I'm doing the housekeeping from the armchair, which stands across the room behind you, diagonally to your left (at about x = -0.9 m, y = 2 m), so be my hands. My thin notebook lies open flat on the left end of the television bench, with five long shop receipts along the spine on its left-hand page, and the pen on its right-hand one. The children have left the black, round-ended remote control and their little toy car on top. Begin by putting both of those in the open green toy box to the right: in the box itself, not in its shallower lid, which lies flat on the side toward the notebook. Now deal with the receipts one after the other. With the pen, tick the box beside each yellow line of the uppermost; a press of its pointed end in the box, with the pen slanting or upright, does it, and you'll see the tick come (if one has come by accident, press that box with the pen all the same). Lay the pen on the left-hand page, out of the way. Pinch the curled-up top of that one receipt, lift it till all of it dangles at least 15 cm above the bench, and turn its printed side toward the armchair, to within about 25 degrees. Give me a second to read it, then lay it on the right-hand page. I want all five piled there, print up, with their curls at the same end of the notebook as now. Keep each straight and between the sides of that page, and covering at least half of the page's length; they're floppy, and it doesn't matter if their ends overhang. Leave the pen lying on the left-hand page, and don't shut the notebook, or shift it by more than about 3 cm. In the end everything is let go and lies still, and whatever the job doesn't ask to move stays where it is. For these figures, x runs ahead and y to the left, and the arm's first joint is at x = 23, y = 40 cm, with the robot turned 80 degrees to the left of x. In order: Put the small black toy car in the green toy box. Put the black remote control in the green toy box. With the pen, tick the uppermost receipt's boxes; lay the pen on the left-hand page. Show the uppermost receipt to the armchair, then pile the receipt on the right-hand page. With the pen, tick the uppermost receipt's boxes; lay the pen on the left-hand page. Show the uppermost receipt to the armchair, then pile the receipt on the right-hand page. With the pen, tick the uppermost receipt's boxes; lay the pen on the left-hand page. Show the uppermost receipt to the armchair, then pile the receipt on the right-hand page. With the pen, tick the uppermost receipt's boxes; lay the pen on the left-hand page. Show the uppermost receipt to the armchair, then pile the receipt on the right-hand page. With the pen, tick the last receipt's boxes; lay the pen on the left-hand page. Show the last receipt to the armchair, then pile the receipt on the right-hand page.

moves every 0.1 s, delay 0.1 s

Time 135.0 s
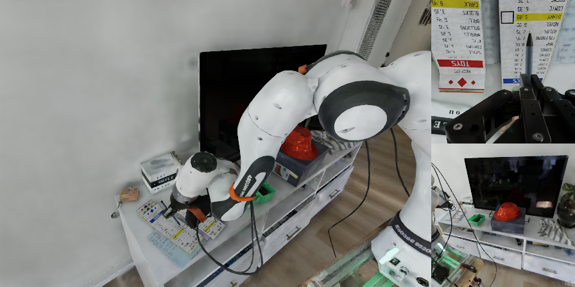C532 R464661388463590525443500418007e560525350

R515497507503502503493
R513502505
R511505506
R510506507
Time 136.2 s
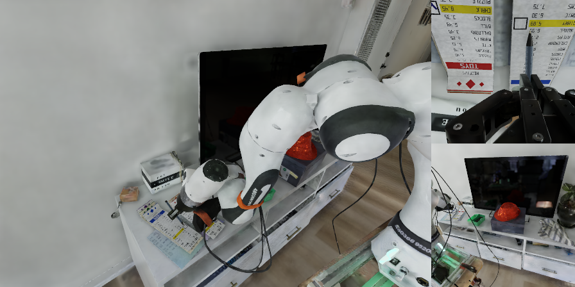C532 R467664390459587529443500418007e559528343

R505498503
R505499501
R504499499
R503499499
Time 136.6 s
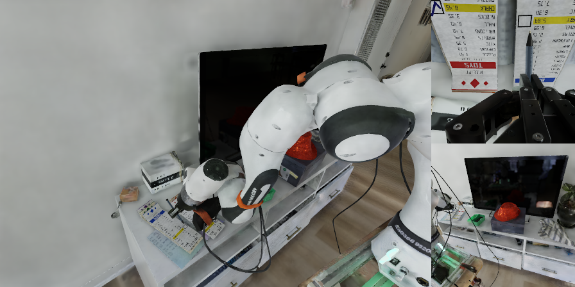C532 R468663391459587529442500419007e559528343

R502498499
R501498500
R501498500
R501498500
R501498500
R501498500
R500498500
hold
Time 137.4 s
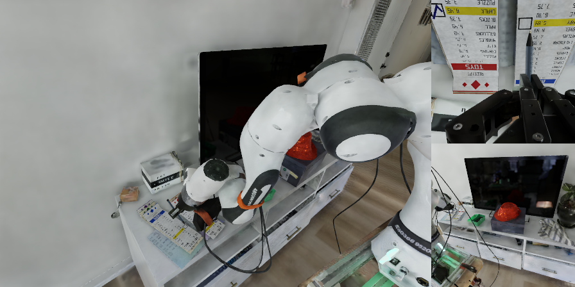C532 R468663391460587529441500419007e559528343

hold
hold
hold
hold
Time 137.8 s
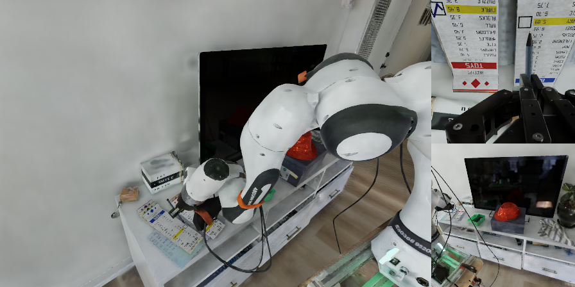C532 R468663391460587529442500419007e559528343

R497505502
R493510505
R493510505
R495514504
R496517503
R495517502
R497517500
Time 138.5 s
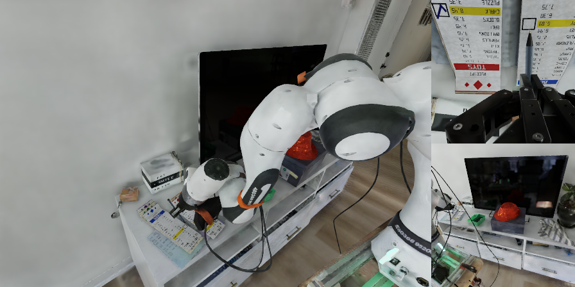C532 R469664392460587530442501419007e559528343

R497516500
R497515499
R498513498
R499512497
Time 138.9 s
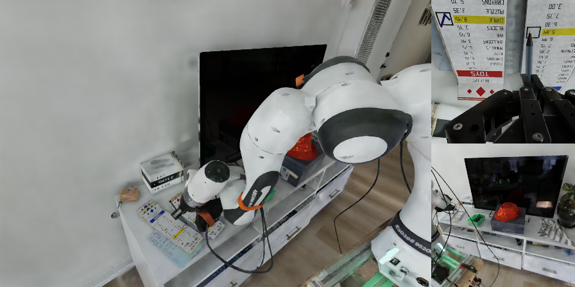C532 R471667392462587530441502419007e558530343

R500511496
R500510497
R499509498
R497507500
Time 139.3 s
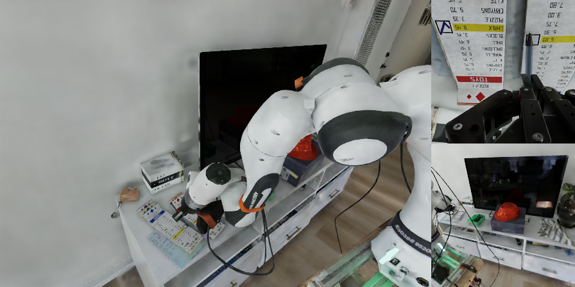C532 R472668391462588529441501419007e558530343

R496506501
R496506501
R496506501
R496506501
